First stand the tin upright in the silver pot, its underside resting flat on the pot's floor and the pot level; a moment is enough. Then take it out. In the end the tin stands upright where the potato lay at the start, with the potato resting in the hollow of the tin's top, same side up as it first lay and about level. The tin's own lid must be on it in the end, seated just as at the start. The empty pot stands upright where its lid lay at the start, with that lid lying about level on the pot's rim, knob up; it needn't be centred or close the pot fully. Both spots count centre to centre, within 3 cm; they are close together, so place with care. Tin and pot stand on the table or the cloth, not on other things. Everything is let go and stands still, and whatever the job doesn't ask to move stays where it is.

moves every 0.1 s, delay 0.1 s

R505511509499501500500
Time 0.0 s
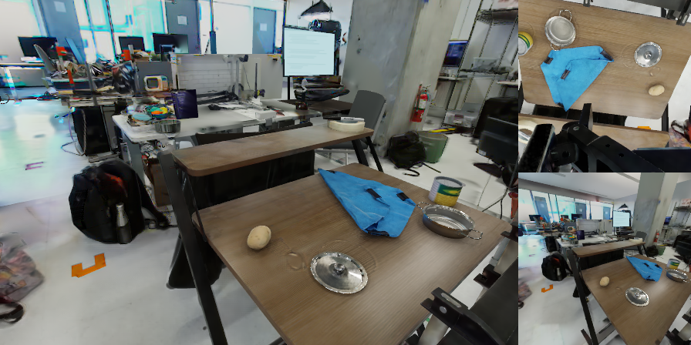C525 R587472331484597520430503428085e655402213

R510522518498503499500
R517538533497505499500
R524551546497506498500
R529561555496507496500
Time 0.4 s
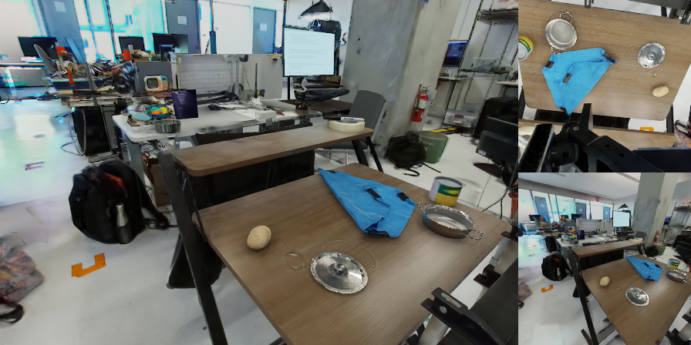C525 R590480336484597518427501432085e652399218

R531567560495507495500
R531569562495507495500
R531569564495507495500
R532567567495507495500
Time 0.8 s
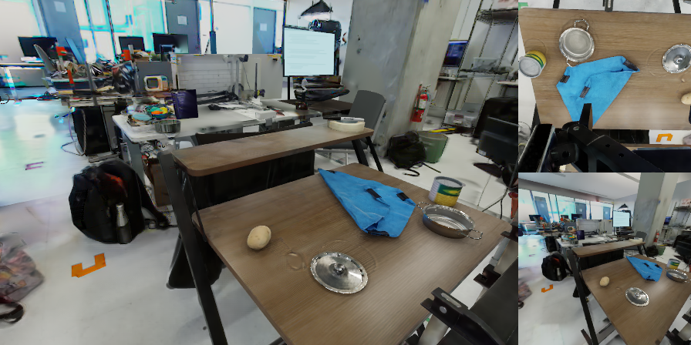C525 R599499351488598515421499439085e643392237

R531567568495507495500
R530567569495507496500
R530568569495507496500
R530569569495507496500
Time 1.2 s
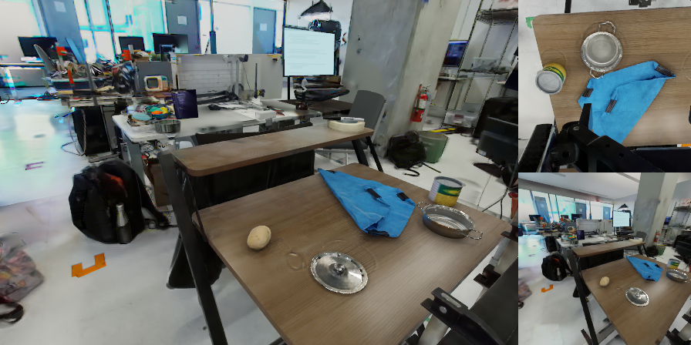C525 R607518367492599511416499446085e631392262

R530570570495507496500
R530571570495507496500
R530571571495507496500
R529572571495507497500
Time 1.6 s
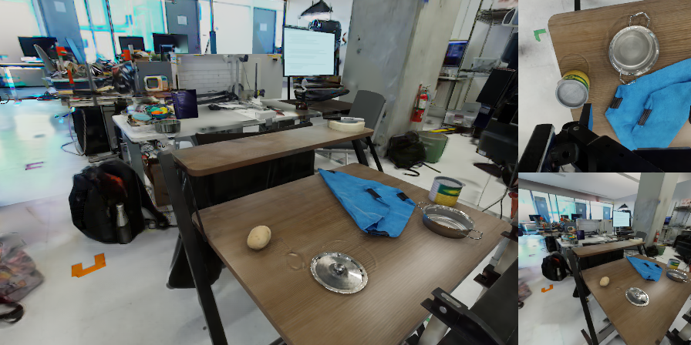C525 R617537384496600506411499454085e621401287

R527572570496507497500
R523569563496506498500
R520565556496505499500
R512556543496504500500
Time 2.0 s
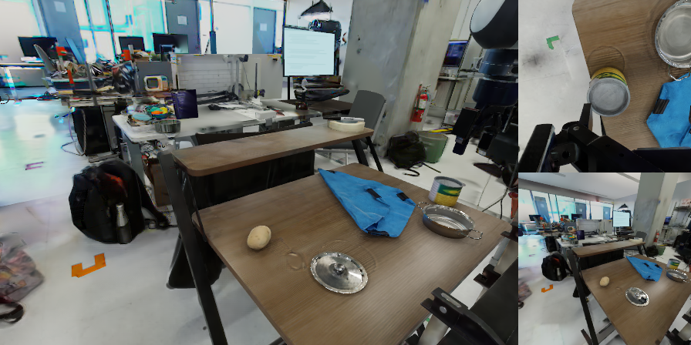C525 R624555398500600504408502460085e616414306

R507548533496504501500
R501535522497503501500
R498524515498502502500
R496512510498502502500
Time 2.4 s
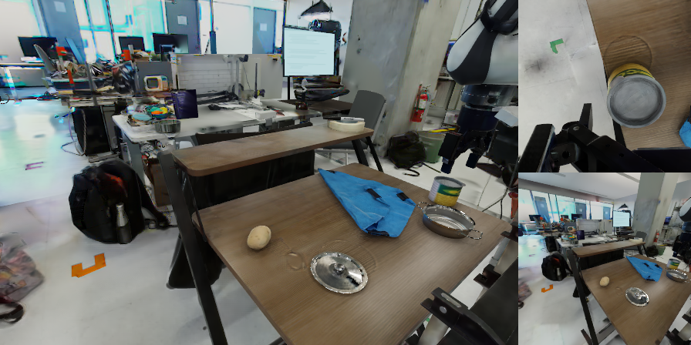C525 R628569406502600501407502462085e615427316

R496504508499502502500
R497500506499502502500
R497499505499502502500
R498500504499502502500
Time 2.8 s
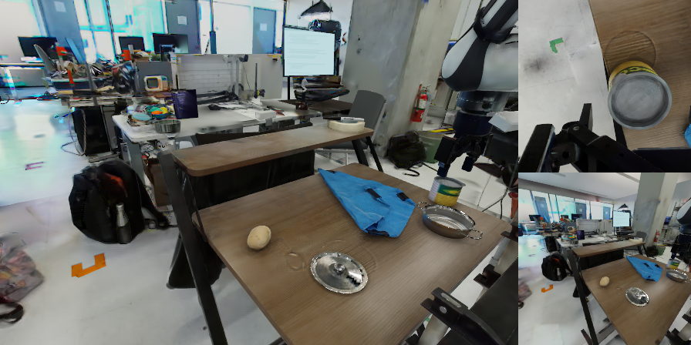C525 R627571407502600501407502462085e615430318

R498500503499502502500
R498500503
R499501502
hold
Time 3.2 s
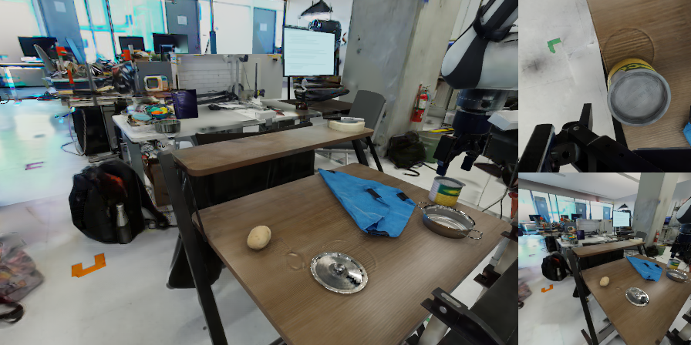C525 R627571408501600500407501463085e615430318

hold
hold
hold
hold
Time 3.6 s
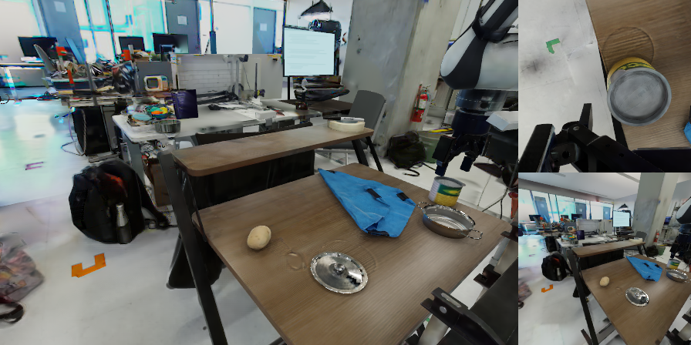C525 R627571408500600500407500464085e616431319

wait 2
R499506503501500500500
R499512506503500500500
R499512506
R500515504
R502515503502499500500
R502515502
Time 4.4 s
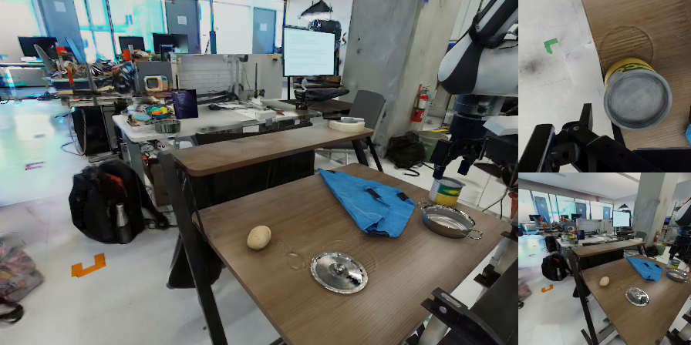C525 R626575408500600500407500464085e616433320

R502513503501499500500
R502512503
R502511503
R501511502501499499500
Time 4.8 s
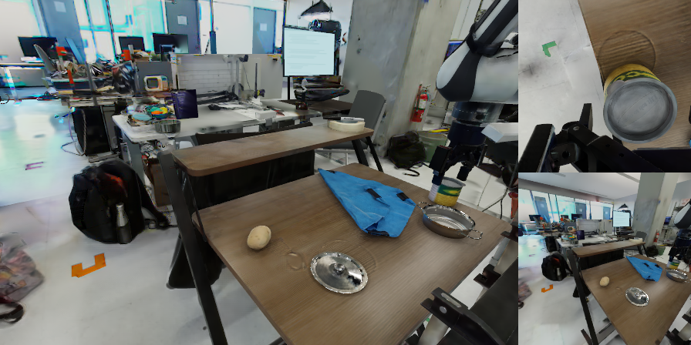C525 R626578407499600499406499465085e616435321

R501510502
R501507503
R501504504
R501502504
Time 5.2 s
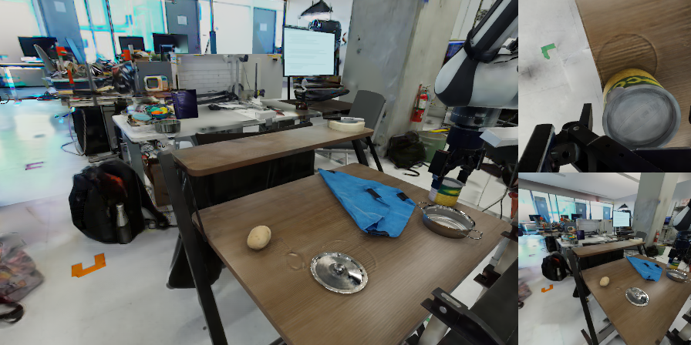C525 R626581407500600498406499465085e616437322

R501501504
R501501503
R501501502
hold
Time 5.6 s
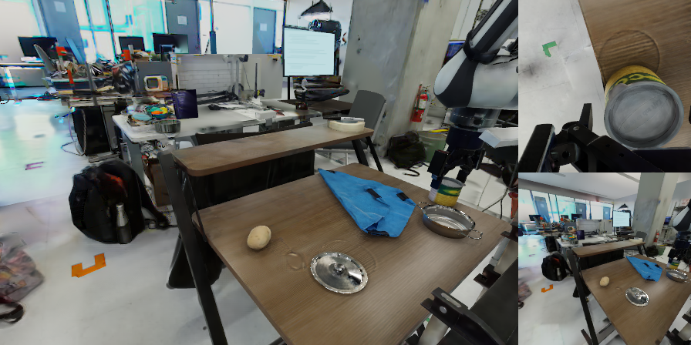C525 R626581408500600499407500465085e616437322

hold
hold
hold
hold
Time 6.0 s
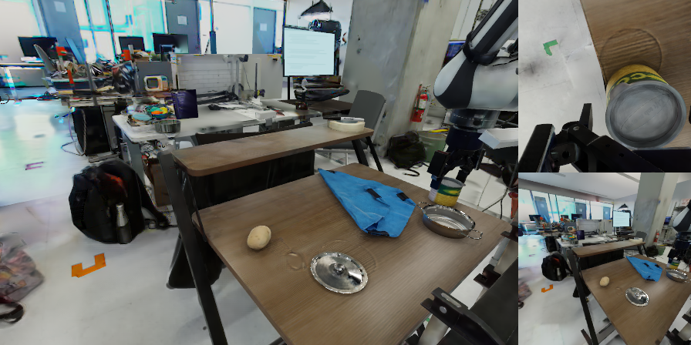C525 R626581408500600500407500464085e616437322

R500500499500499500460
R500500499500499500460
R500500499500499500460
R500500499500499500460
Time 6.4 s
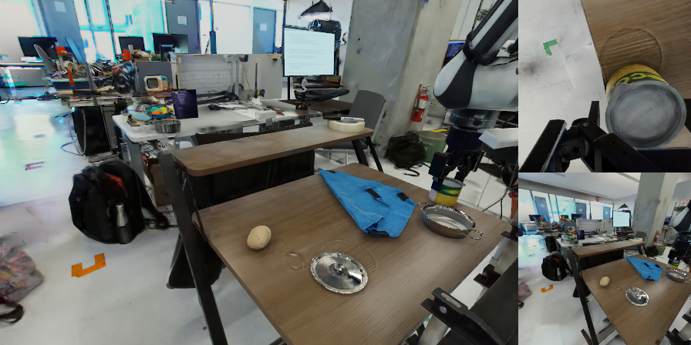C525 R626581408500600500407500464065e616437322

R500500499500500500460
R500500499500500500460
R500500499500500500460
hold
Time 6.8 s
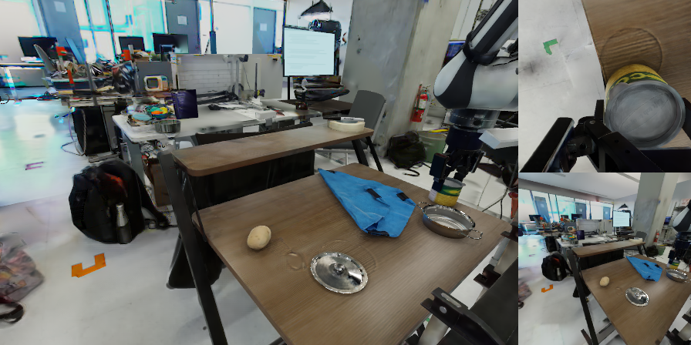C525 R626581408500600500407500464064e616437321

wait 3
R500488496499500500490
R500477493498500500490
R494464490500501500490
R489453487503503500490
R483453475502505500490
R478458464502508500490
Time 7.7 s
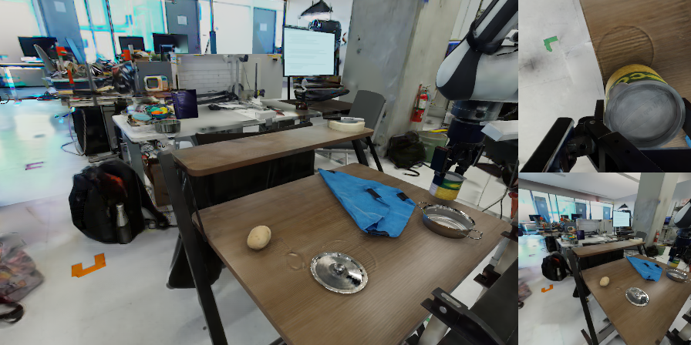C525 R624573407500600502407501464064e614431318

R478466458501510500490
R478473453500511500490
R479476451500511500490
R480478452500511500490
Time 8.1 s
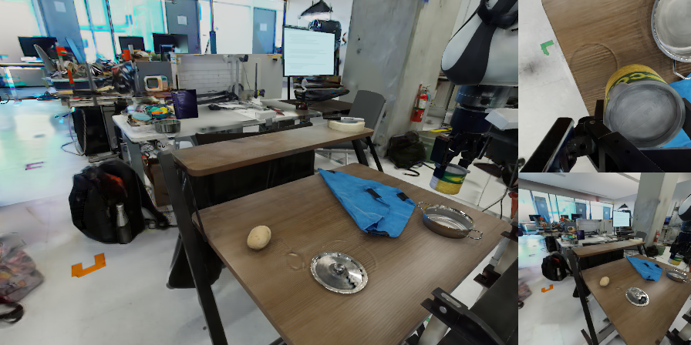C525 R617567398500600503405501469064e611422312

R479482452500510501490
R478487452500509501490
R483490462500508501490
R488499470500506500490
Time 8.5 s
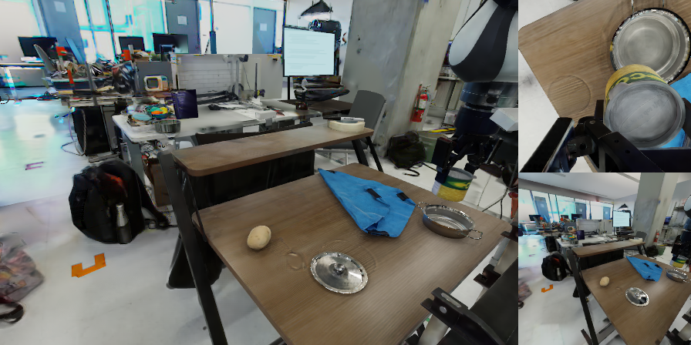C525 R611565385500600503403500476064e609416305

R491507478500505500490
R495517487500504500490
R497523494500503501490
R499526499500503501490
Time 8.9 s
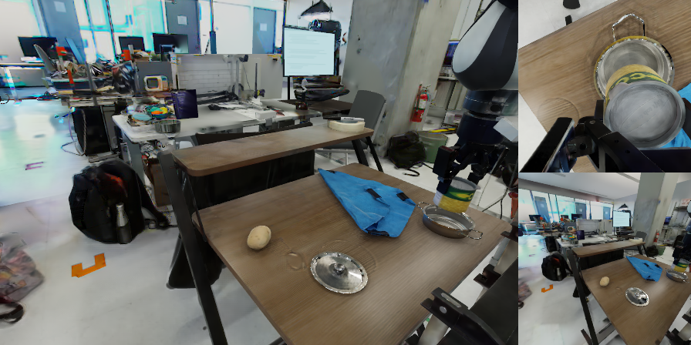C525 R608568378500600503402501478064e607415303

R501526503
R502522506
R500516508
R499513508
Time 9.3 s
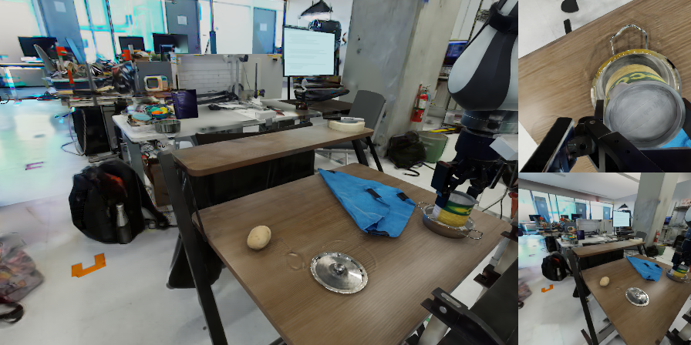C525 R609576376500600503402501480064e607419307

R498510507499500501490
R499510505
R499508505
R499508503498501500490
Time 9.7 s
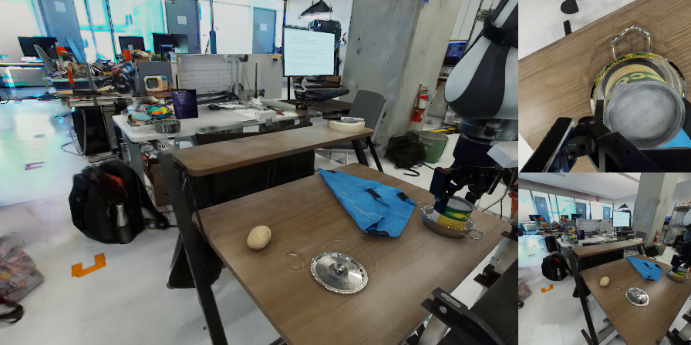C525 R609578375500600502402501480064e607421309

R499508503
R499506504
R498504505
R498502506
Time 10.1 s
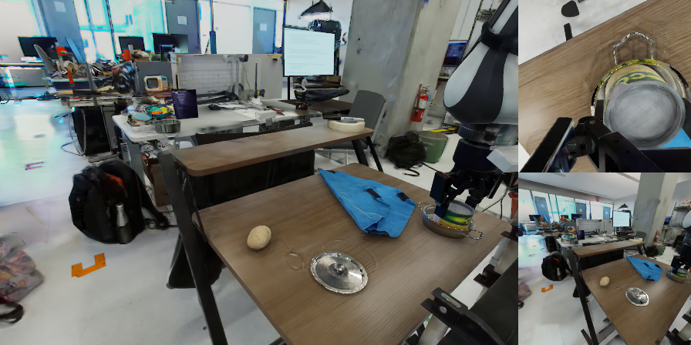C525 R609580374501600501402501480064e606422310

R498501506
R498501505
R498501502
hold
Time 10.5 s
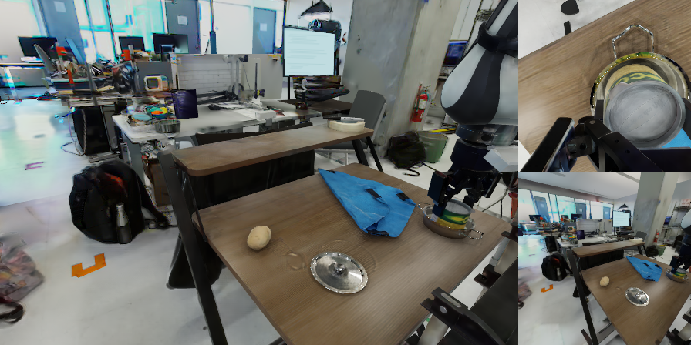C525 R609580376501600502402501480064e606423310

hold
hold
hold
hold
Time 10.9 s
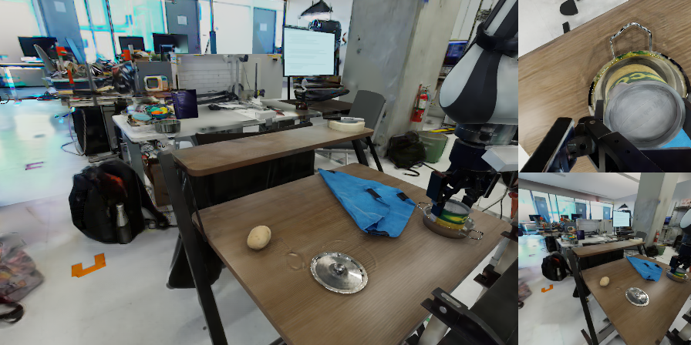C525 R608580376500600501402500480064e606423310

hold
R501499498498500500521
R502499496498499500521
R502486494497499500521
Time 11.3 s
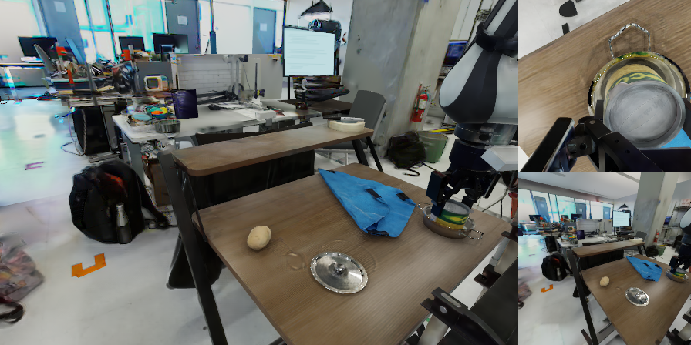C525 R608580376500600500402500481067e606423310

R503472493497499499514
R495461494498499499506
R486453494
R462456489501503499500
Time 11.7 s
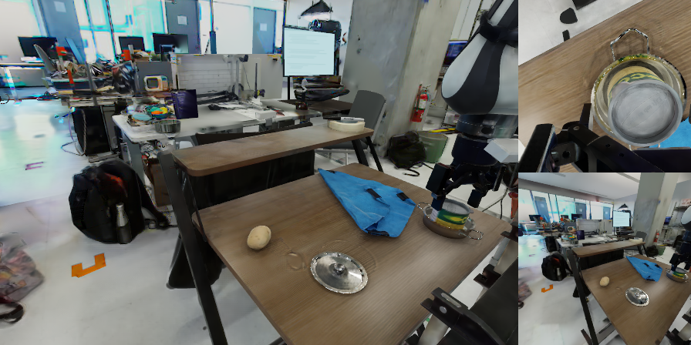C525 R608575376500600497402499482085e605420307

R444463483501507499500
R429476478501510499500
R422486476501511498500
R423492476500512497500
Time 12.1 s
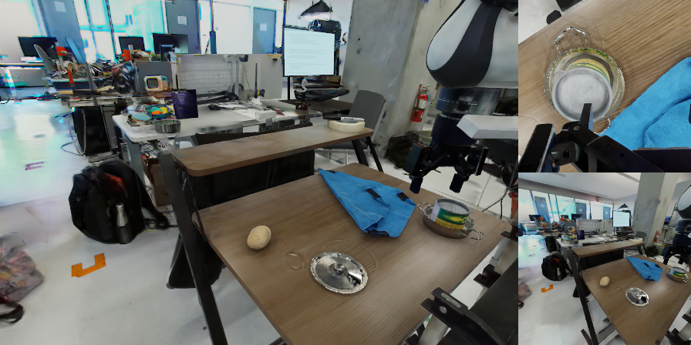C525 R591568373499600497401499489085e600415300

R425495478500513497500
R426496483500514497500
R427499488501514497500
R427501490501514496500
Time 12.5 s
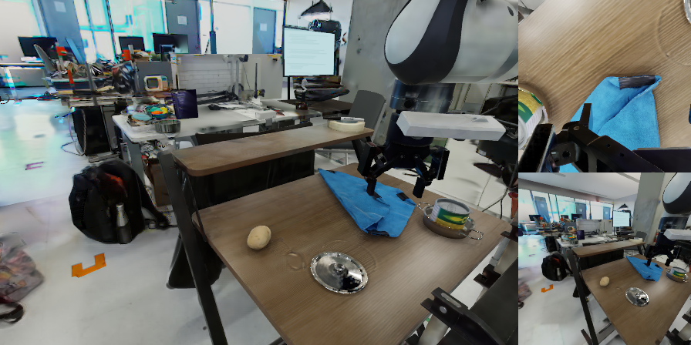C525 R565566365499600496400499504085e590415293

R426503491501514496500
R425504492501513496500
R424505493502513496500
R423505494502513496500
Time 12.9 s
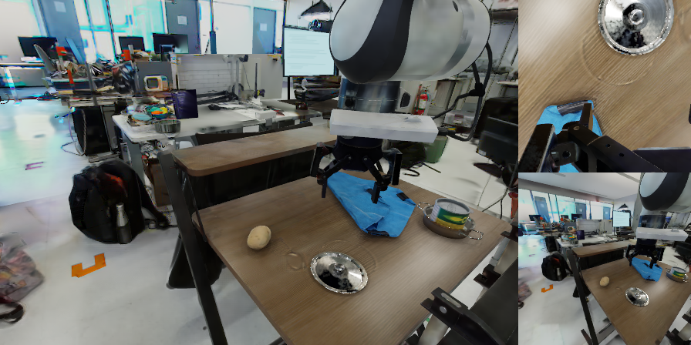C525 R538566358500600496402501520085e579420287

R423506495502514496500
R425513498503513497500
R427520501504513498500
R442532508505511500500
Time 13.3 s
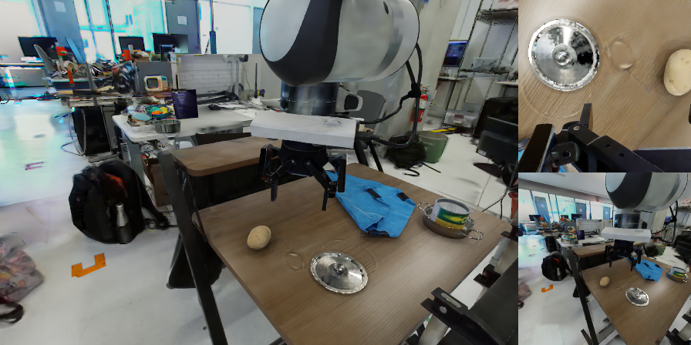C525 R514568354500600496406501534085e570428284

R454541513505510502500
R472545513504507502500
R484544513503504501500
R492536509502502501500
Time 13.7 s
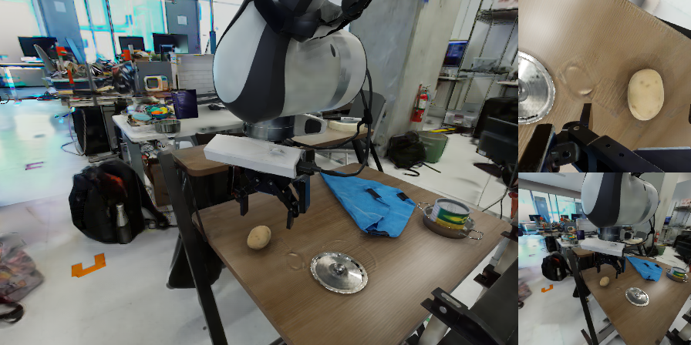C525 R505579354500600499409501541085e564439284

R495526506501501500500
R495514505
R493506505
R492501504
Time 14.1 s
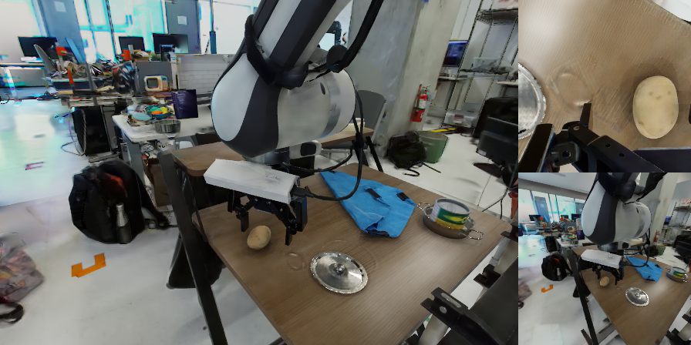C525 R506586355502600499409503542085e562445286

R493499504
R494499503
R495500503
R496500503
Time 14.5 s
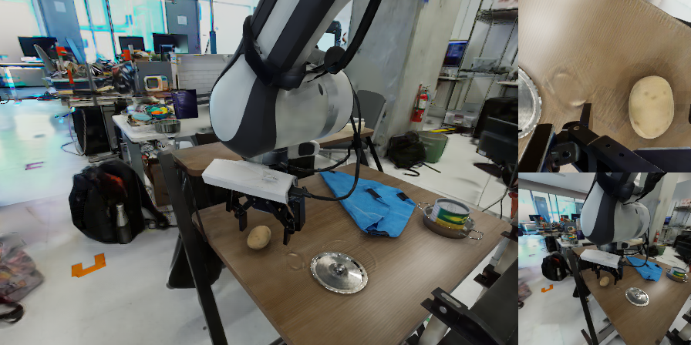C525 R505586355502600499409502542085e562446286

R497501502
R498501502
R499501501
hold
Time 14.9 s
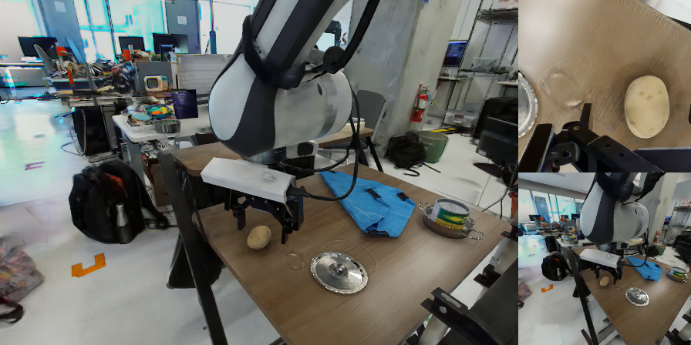C525 R504586356501600499409501542085e562446286

hold
hold
hold
R498499502500499500479
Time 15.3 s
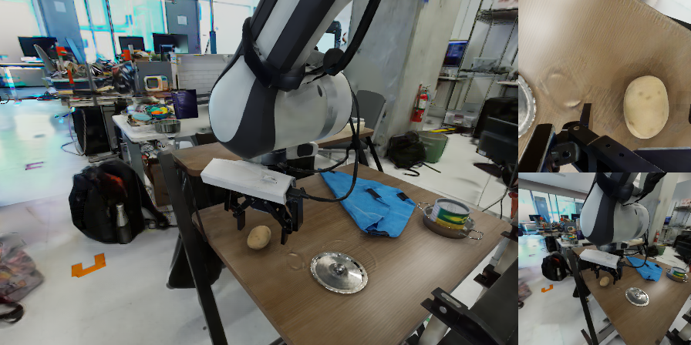C525 R504586356500600500409500542085e562446286

R496499504500498500479
R496499504500498500482
R498500503500499500491
hold
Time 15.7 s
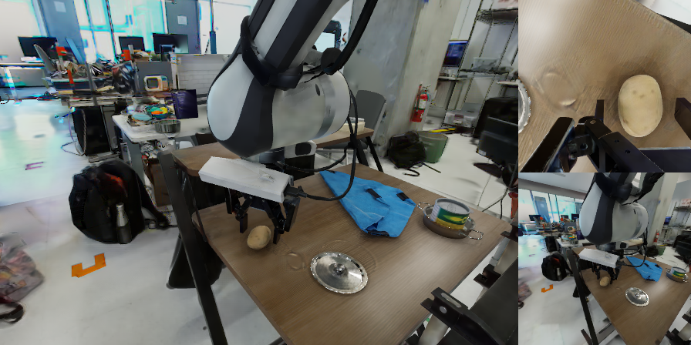C525 R503585357500600500409500542064e562446286

hold
hold
hold
R501500500499499499460
R501500499499499499460
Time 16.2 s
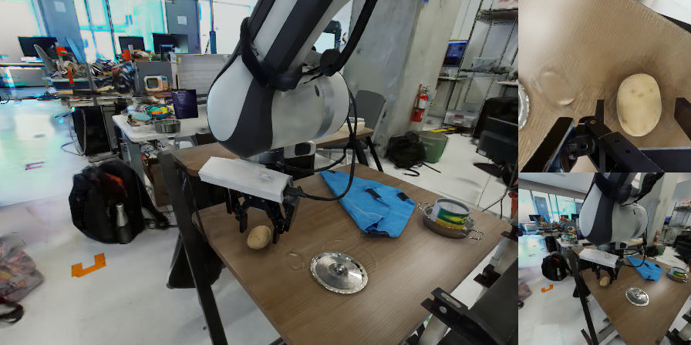C525 R502586357500600500409499542061e562447286

R501500499499499499460
R502499499499499499460
R502499499499499499460
R502499499500499499467
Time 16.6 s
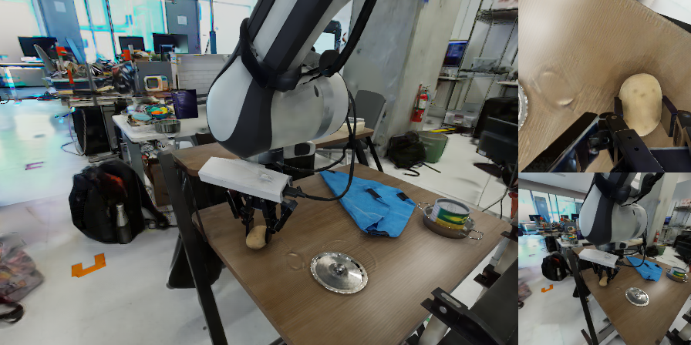C525 R502586357500600500409500542031e562447286

R502499499500499499470
R501499499500499500470
R501499499500499500470
hold
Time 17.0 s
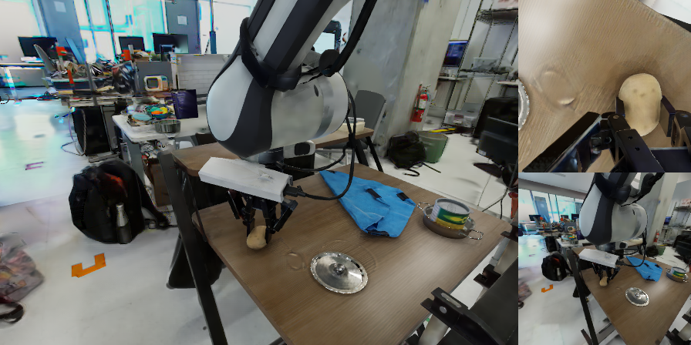C525 R503586357500600500409500542031e562447287

hold
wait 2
R503493498499500499490
R505486497
R508483501498499498490
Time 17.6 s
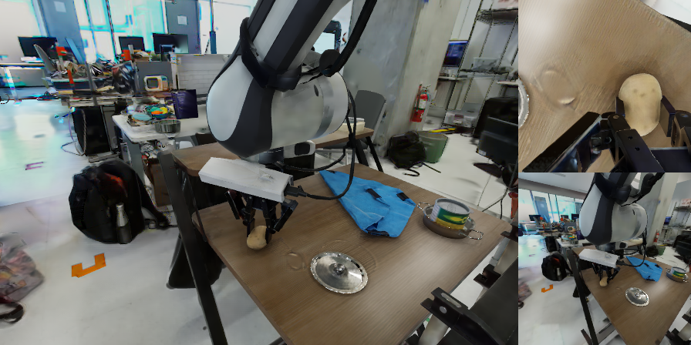C525 R503586357500600500409500541031e562447287

R510481506
R518482519499492499490
R524485530499485500490
R521489525499487500490
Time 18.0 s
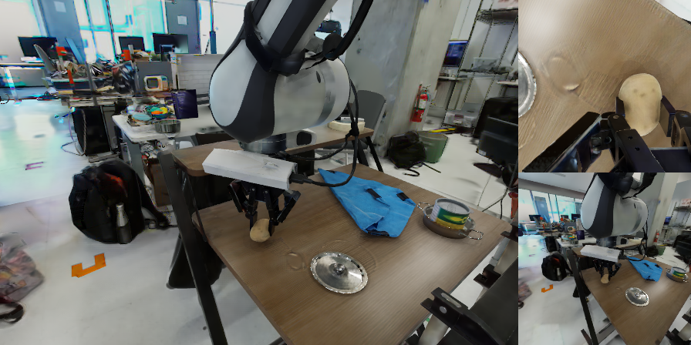C525 R505582360502600499407502536031e563445288

R520493528499486500490
R514496526499485501490
R510497523499486501490
R506500522500490501490
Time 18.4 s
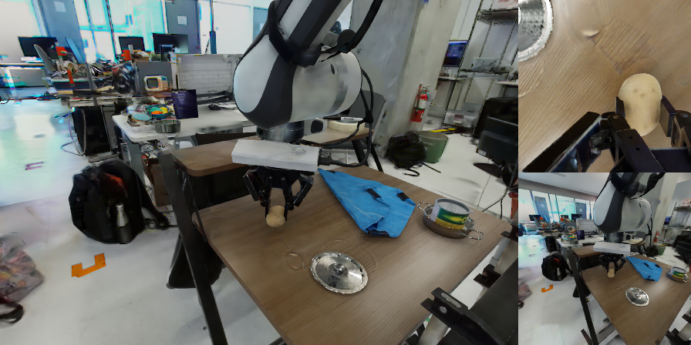C525 R513580370502600499402502520031e567444293

R503502521500494501490
R500504517501497502490
R497509514
R495512510502499502490
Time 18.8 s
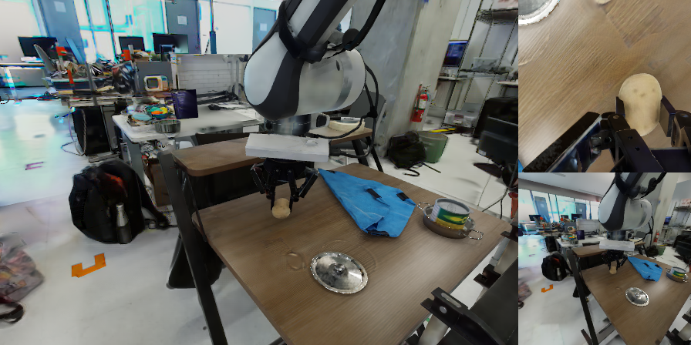C525 R515579375501600499401501516031e569445296

R493512508
R493512506
R493513506
R494513506
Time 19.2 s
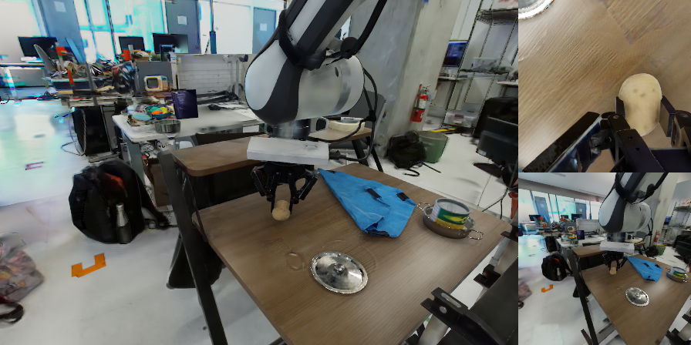C525 R515582376501600499401501515030e569447297

R495512506
R495511505502500501490
R495509505
R494507506
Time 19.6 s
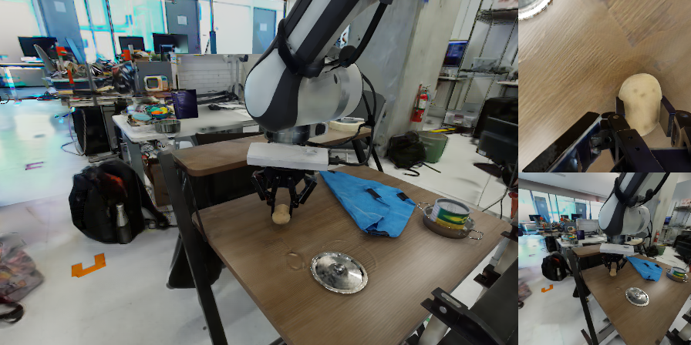C525 R515584375501600498401502515030e569449298

R494505506
R495504506
R495504506
R495504505
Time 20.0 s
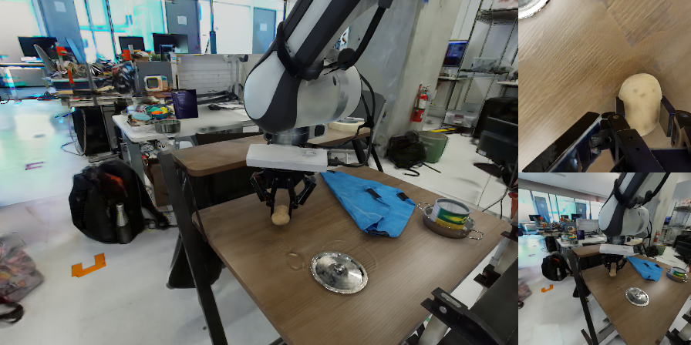C525 R514584375501600498401502514030e569449298

R496504505
R497504504
R498502502
hold
